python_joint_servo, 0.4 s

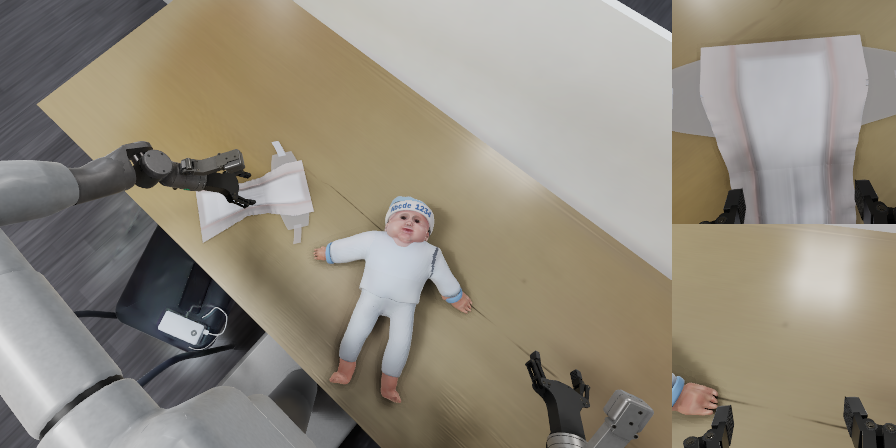R joints -5 17 21 -115 -9 55 48, 470 -313 230, 78 25 -58, 29 -96 -2, 72. L joints 48 93 3 -85 -68 -8 -26, 351 459 76, 53 -37 -77, -57 -82 1, 72. Camera 246 53 937, 21 18 -96, 67 -74 0
right.servo_j([-0.090, 0.291, 0.371, -2.012, -0.149, 0.966, 0.836])
right.gripper.move(0.072)
left.servo_j([0.840, 1.627, 0.060, -1.488, -1.189, -0.142, -0.457])
left.gripper.move(0.072)

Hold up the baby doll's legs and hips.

right.servo_j([-0.045, 0.378, 0.219, -2.026, 0.013, 0.938, 0.715])
left.servo_j([0.846, 1.626, 0.054, -1.486, -1.191, -0.144, -0.457])
